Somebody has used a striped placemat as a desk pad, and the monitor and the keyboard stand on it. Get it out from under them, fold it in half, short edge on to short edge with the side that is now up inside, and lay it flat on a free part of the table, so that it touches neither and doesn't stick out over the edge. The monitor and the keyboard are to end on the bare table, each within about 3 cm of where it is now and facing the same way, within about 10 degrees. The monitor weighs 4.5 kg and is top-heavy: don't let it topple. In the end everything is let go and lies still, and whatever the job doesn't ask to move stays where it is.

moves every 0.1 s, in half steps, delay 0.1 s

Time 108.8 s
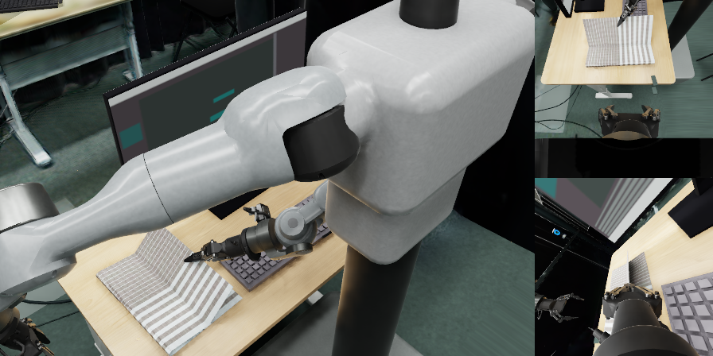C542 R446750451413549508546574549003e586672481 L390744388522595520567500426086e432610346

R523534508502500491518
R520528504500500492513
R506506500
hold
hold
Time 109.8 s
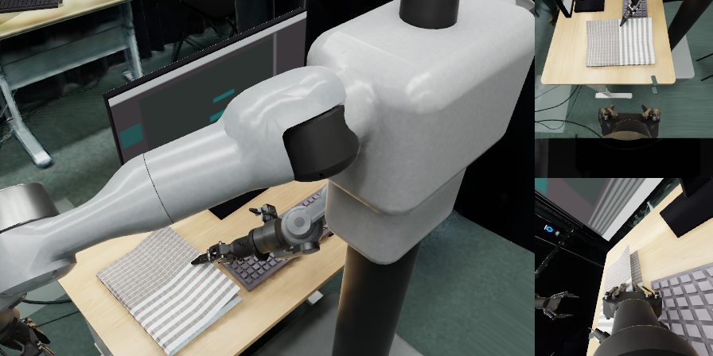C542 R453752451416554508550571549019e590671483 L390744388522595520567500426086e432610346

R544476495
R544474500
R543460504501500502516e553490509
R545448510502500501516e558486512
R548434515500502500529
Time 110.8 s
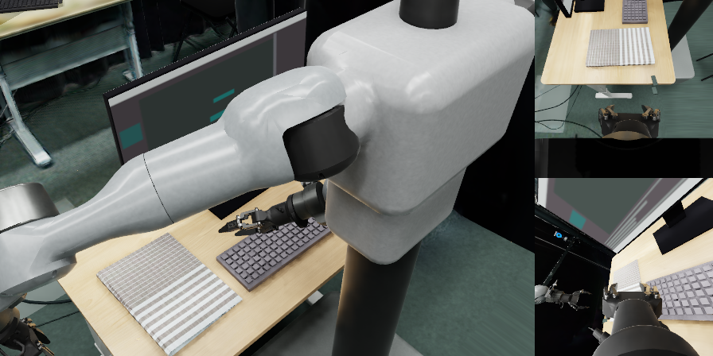C542 R475725455416554508550572548073e613661495 L390744388522595520567500426086e432610346

R512476511502500499506
R506492505
hold
hold
hold
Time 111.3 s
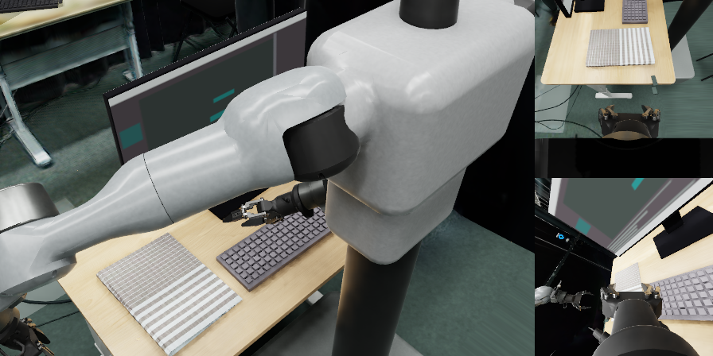C542 R476722457416554509551571549079e616659496 L390744388522595520567500426086e432610346

hold
hold
hold
hold
hold
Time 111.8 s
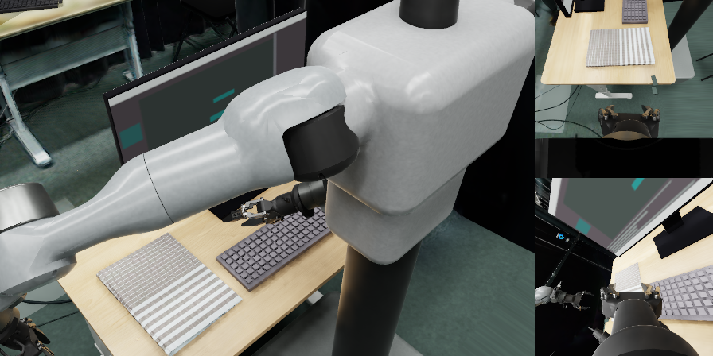C542 R476722457416554509551571549079e616659496 L390744388522595520567500426086e432610346

hold
hold
hold
hold
hold
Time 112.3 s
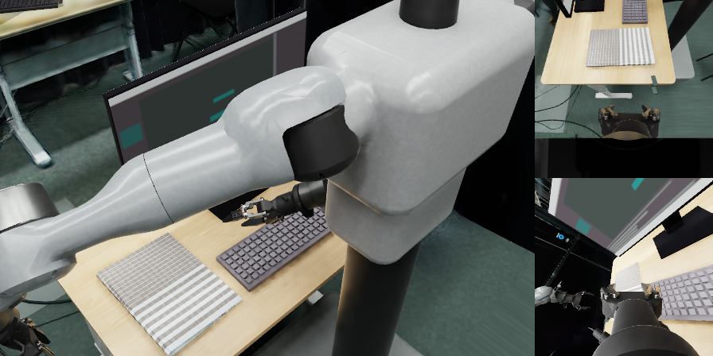C542 R476722457416554509551571549079e616659496 L390744388522595520567500426086e432610346

done
